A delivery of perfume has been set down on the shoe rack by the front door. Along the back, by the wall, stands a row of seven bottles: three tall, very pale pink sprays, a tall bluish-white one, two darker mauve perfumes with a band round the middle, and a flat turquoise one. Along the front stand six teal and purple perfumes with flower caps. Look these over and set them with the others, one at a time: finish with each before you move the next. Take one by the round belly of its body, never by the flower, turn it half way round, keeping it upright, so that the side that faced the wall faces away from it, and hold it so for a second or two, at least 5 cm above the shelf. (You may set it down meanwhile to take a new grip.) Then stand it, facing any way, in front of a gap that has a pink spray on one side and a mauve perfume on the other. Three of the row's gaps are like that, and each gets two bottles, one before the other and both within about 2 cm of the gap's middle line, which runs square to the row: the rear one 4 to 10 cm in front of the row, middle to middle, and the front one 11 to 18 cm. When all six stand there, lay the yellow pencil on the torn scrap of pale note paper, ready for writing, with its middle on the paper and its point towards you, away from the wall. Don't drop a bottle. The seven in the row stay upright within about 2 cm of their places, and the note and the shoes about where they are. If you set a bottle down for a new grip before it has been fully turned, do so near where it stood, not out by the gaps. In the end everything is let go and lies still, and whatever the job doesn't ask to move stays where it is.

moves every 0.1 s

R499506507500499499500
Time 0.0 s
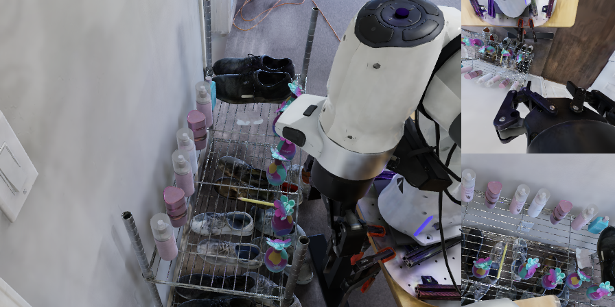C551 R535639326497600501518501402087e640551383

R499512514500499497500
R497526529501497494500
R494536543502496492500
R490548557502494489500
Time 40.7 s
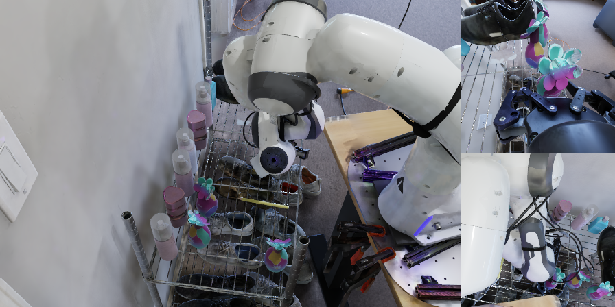C551 R545760470520569570596500473087e525609393

R500506496
R500506496
R500505495
R500505495
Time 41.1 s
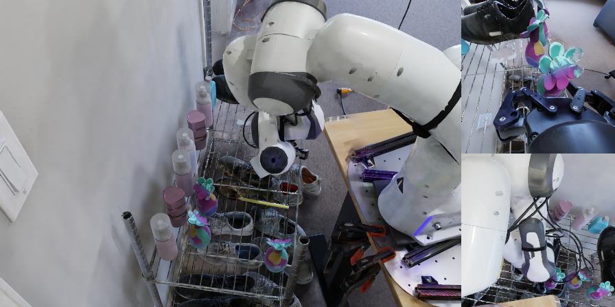C551 R545760470520569569596500473087e525609393

R500504497
R500502498
hold
hold
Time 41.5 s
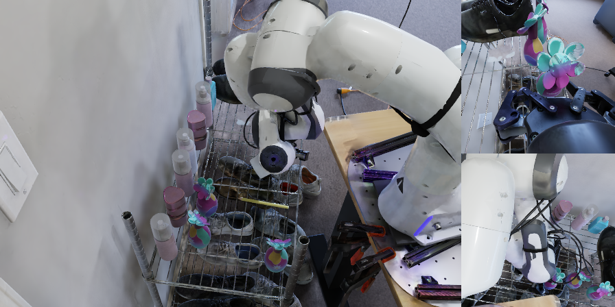C551 R545762469520571568596500471087e525609396

R499498499
R499498499
R499498499
R499498500
R500497500500499500460
R500497500500499500460
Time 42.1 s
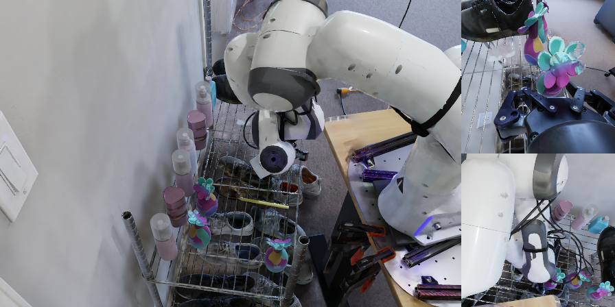C551 R545762469520571568596500472080e525609396

R500497500501499500460
R500498500501500500460
R501498500501500500460
R501498500501500500460
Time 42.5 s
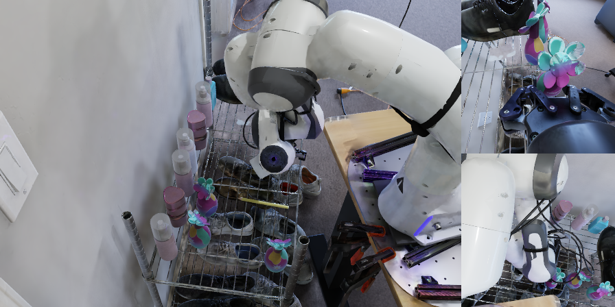C551 R544762469520571568596500472063e525609396

R501488500501500500460
R501479500501500500460
R500462498501503500490
R499447497501505500490
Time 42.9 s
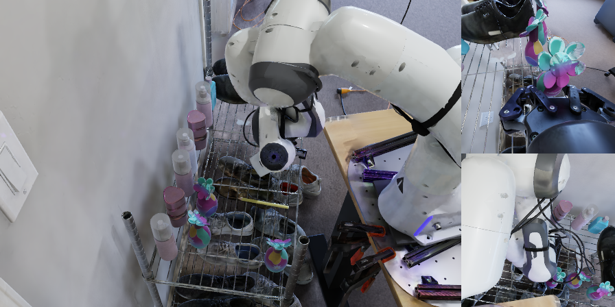C551 R544758469520571568596501471063e526605395

R498447493501511499490
R497452487500517498490
R495465480499525498490
R494474477499531498490
